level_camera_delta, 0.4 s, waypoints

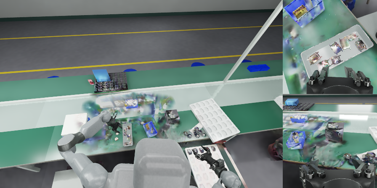R 483 1107 320, -28 57 78, 94 2 33, 89. L -180 1254 525, 42 90 -6, -36 11 -93, 44. Camera 1332, 2 78 63, 100 -2 0

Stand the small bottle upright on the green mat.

L540507569485463454501
